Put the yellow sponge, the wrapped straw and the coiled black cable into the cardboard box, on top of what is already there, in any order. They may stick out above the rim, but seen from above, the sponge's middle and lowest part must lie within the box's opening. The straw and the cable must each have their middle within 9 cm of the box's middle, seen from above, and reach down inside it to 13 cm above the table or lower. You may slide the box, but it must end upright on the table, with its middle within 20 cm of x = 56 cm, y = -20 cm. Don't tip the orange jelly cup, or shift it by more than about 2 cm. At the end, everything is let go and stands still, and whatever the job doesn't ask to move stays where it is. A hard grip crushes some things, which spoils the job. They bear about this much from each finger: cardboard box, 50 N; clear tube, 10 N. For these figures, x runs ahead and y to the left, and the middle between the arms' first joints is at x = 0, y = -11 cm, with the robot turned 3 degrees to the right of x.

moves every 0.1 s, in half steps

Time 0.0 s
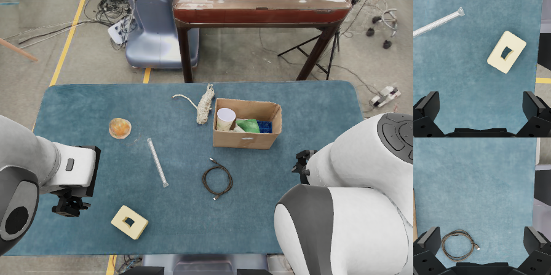C567 R555638274502600500499500400085e554555155 L430638275499600501501501400085e430555155

R484512507500494500460
R465526516500488500460
R447540526500482500460
R445544527500480500460
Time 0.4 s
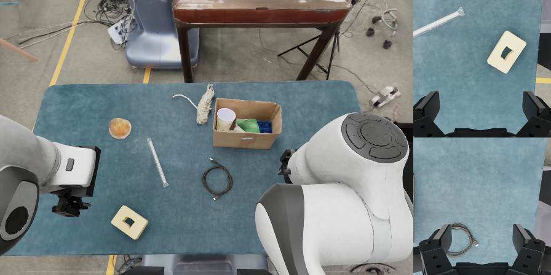C567 R549642276502600500507500400063e555553158 L430638275499600501501501400085e430555155

R455534522500482502469
R457536522500480502478
R455540524500478502487
R447546528500476500500
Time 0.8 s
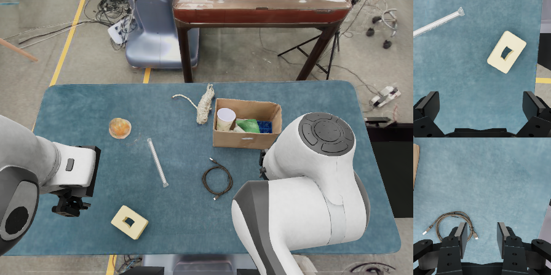C567 R539650281502600501523500403032e555550167 L430638275499600501501501400085e430555155

R447546526500476500500
R449542526500474500500
R455542524498476502500
R455544524498478502500
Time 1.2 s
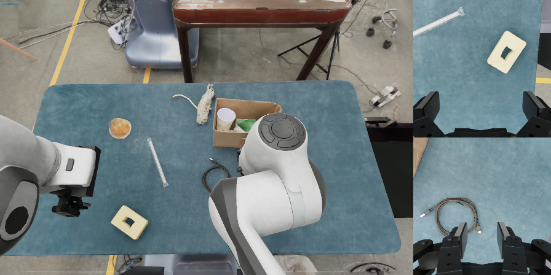C567 R529660285502600501541500409032e554548179 L430638275499600501501501400085e430555155

R455546524500476502500
R455542522500476500500
R457546520500476500500
R459548524500476500500
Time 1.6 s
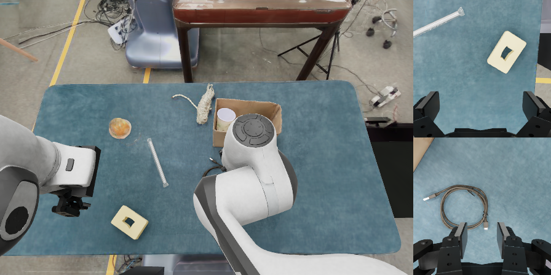C567 R519670290501600501558500419032e551547193 L430638275499600501501501400085e430555155

R461548522500478500500
R461550520500476500500
R461550522500476500500
R461554520500476500500
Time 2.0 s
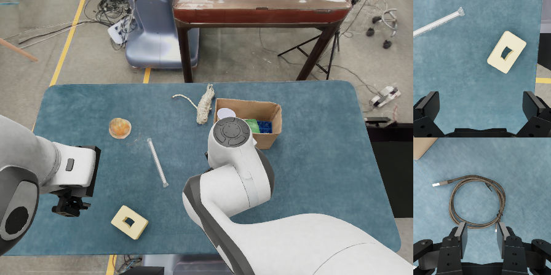C567 R511681294501600501572500430032e547549206 L430638275499600501501501400085e430555155

R461558520500476500500
R465558520500478500500
R467556518500480500500
R477538513500488500500
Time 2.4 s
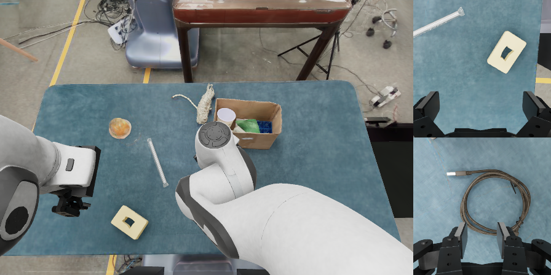C567 R504692297501600501582500442032e543553218 L430638275499600501501501400085e430555155

R483530511500492500500
R488528507500492500500
R486534507500494500500
R488530507500496500500
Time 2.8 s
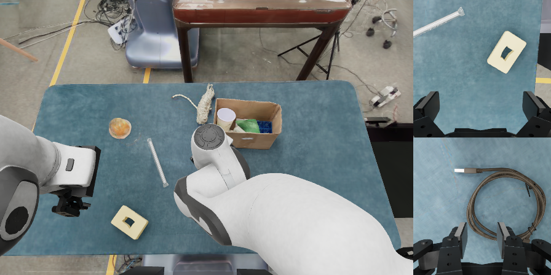C567 R501698298500600500584500446032e541556224 L430638275499600501501501400085e430555155

R492518508500496500500
R494514506
R494516504500496500500
R494516504
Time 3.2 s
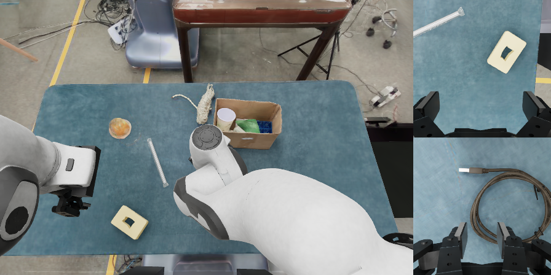C567 R500701299500600500586500448032e540557227 L430638275499600501501501400085e430555155

R494516504
R494514506500498500500
R496510504
R498504502
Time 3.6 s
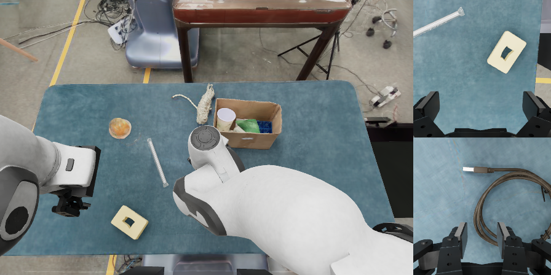C567 R499703299500600500586500449032e539559229 L430638275499600501501501400085e430555155

hold
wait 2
R500514506500498498500
R498526510
R497532514
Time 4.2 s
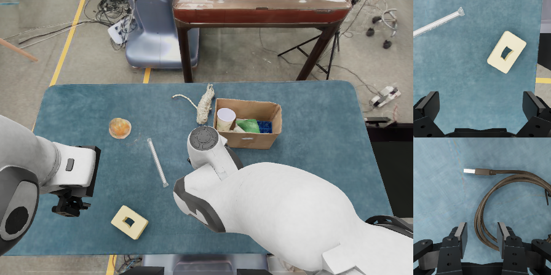C567 R498706300501600500587499450032e538560231 L430638275499600501501501400085e430555155

R498520510
R500510504
R498510500
R500518500502498500500
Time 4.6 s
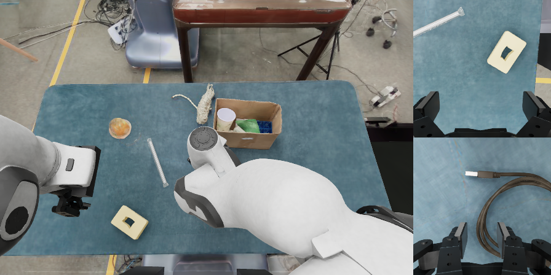C567 R498709301501600500587499450032e537562234 L430638275499600501501501400085e430555155

R500520504
R500518504
R500514502
R500508502
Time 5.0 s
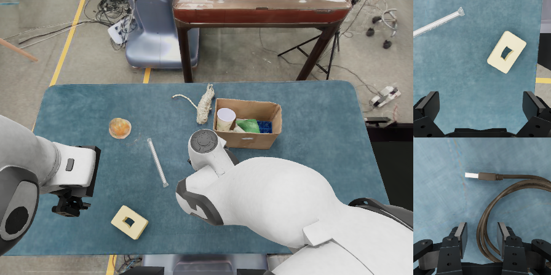C567 R498712301501600501587500451032e537563236 L430638275499600501501501400085e430555155

R500504502
hold
hold
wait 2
R500502500500500498468
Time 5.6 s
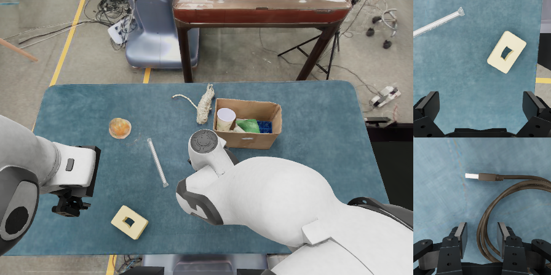C567 R498712302501600501587500451031e537564236 L430638275499600501501501400085e430555155

R500502500500500500468
R498500500500500500471
R500500500500500500481
R500484500500500500490
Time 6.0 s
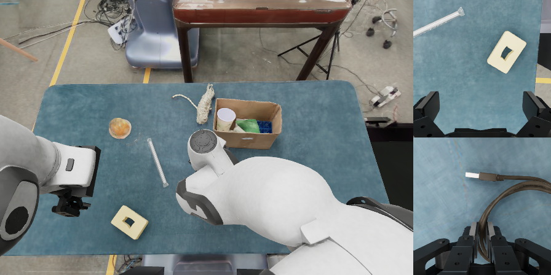C567 R498712302501600501587500451009e537563235 L430638275499600501501501400085e430555155

R500468498498500500491
R500438498498500500491
R502420500500498500491
R508404502500486500491
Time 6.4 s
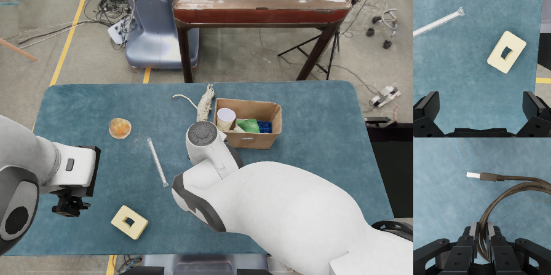C567 R498699303501600502588499453009e540558228 L430638275499600501501501400085e430555155

R510398502498474500491
R512392505498470500491
R510394506498468500491
R517402515498466502491
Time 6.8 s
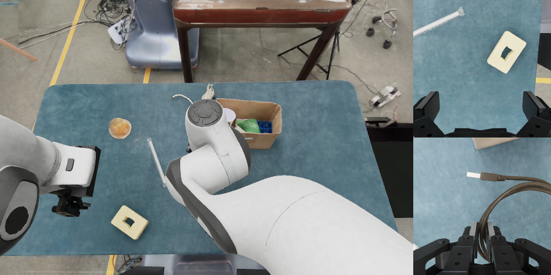C567 R500677305501600502597499475009e544552215 L430638275499600501501501400085e430555155

R527408527498466502491
R544428546500466500491
R552442554500464500491
R553472557498468500491
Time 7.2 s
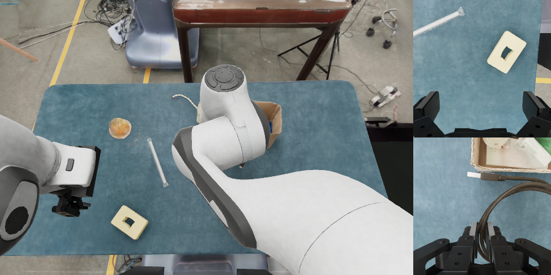C567 R510663314501600502600499501009e547550212 L430638275499600501501501400085e430555155

R552488554498474500492
R540498550498478500492
R542500550500478500492
R546500550500478500492
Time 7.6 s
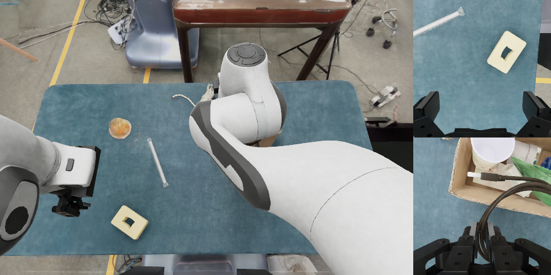C567 R519662325500600502598500518009e548552218 L430638275499600501501501400085e430555155

R546504548500480500492
R527502531500488500492
R519498525500490498492
R517498521500490498492
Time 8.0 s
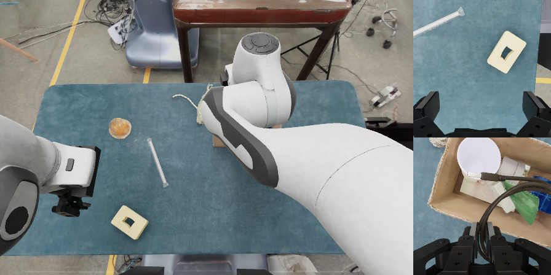C567 R524663331500600502596500527009e549554223 L430638275499600501501501400085e430555155

R523502525498492500492
R521504521498492500492
R513500517500494500492
R510498510
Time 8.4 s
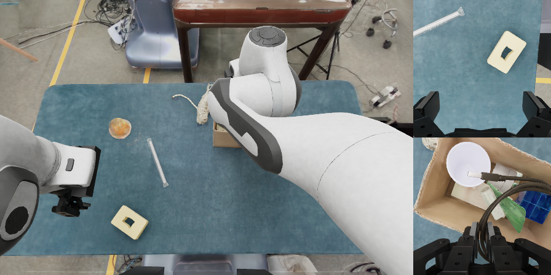C567 R529663336500600502595500532008e550556227 L430638275499600501501501400085e430555155

R510498510500496500492
R511500513
R509500512500496500492
R510500510500494500492
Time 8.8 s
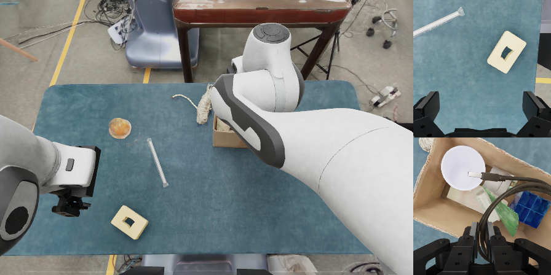C567 R531663338500600502594500535008e550556228 L430638275499600501501501400085e430555155

R506500504
hold
hold
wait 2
R498518498496500504492
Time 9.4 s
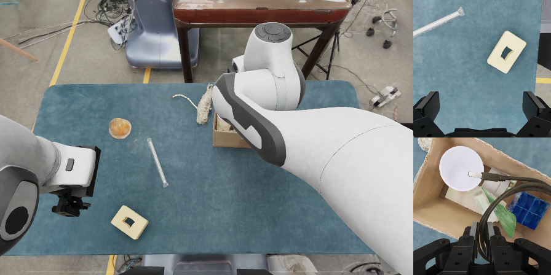C567 R531664338499600501593500536008e550557229 L430638275499600501501501400085e430555155

R494536496494500510492
R496550500493500516492
R502546504495500516492
R502536502495500514492
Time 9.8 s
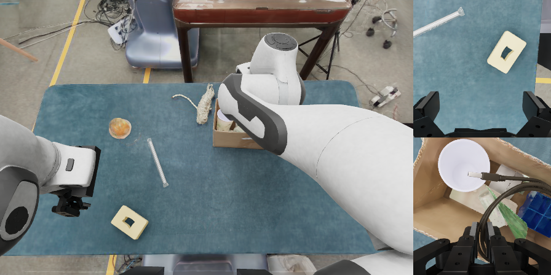C567 R531672338491600497593509536008e551559233 L430638275499600501501501400085e430555155

R498518502496500508492
R496516502498500508492
R498516500498500508492
R502520500498500508492
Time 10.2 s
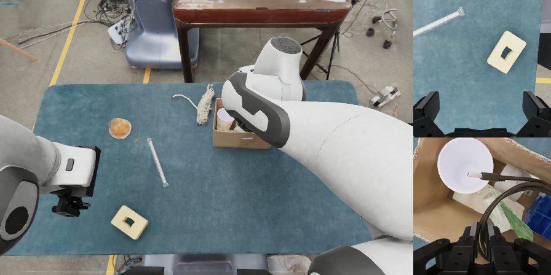C567 R531676338485599494592516536008e553561236 L430638275499600501501501400085e430555155

R502518502
R498514502498500504492
R498514502498500506492
R500516502498500506492
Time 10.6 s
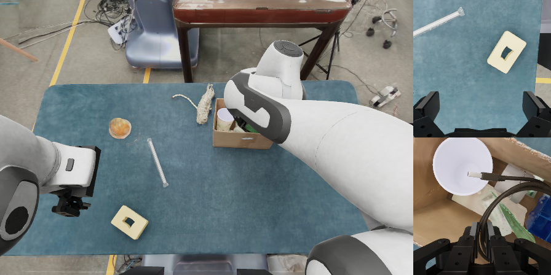C567 R531680338482598492591519536008e553563238 L430638275499600501501501400085e430555155

R500512502
R498504500
hold
hold
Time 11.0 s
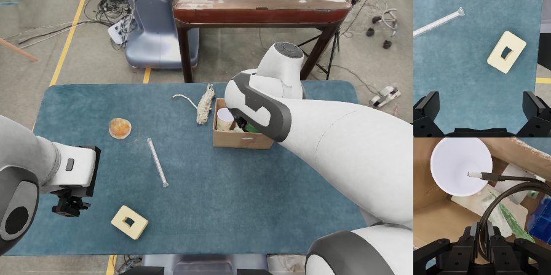C567 R531681338482598492591520536008e554563239 L430638275499600501501501400085e430555155

hold
R500500500500502502515
R500498500500500502515
R500498500500500500515
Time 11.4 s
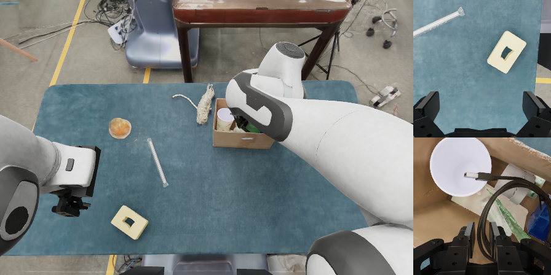C567 R531681338481598492591521536017e554563239 L430638275499600501501501400085e430555155

R498498500500500500506
R500482500
R502468500
R502440500
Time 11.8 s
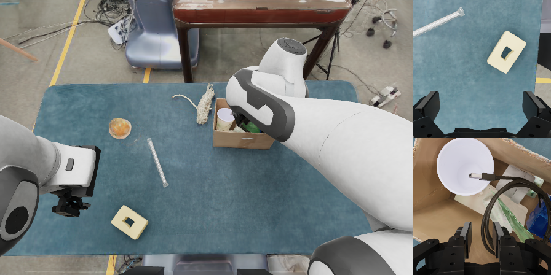C567 R531676338481598493591521536023e554562237 L430638275499600501501501400085e430555155

R500424500
R500430498
R502446498
R502480500
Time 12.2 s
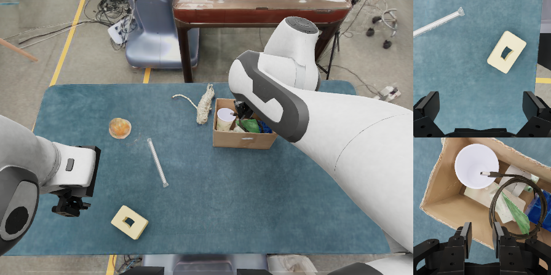C567 R531663338481598492591521536023e554559232 L430638275499600501501501400085e430555155

R500496502
hold
hold
hold
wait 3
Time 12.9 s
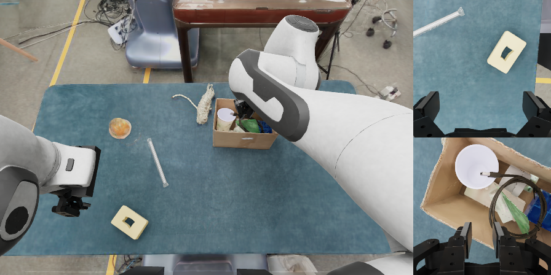C567 R531663338481598492591521536023e554558231 L430638275499600501501501400085e430555156

R511496484500504500540 L510516510500508500460
R519490469498510498540 L519530521500514500460
R532484449500516496540 L528550533500522500460
R533478441500518496540 L532556538500526500460
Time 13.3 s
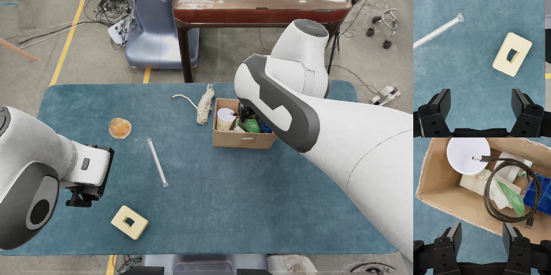C567 R536661332482598493594519527048e554555226 L434645279499600501488501401058e428553161

R522488459502512498540 L521536525500516500469
R522490459500514498533 L519532521500516500479
R526488453500520496524 L521536525500524500488
R528486447500516496515 L523542525500522500500
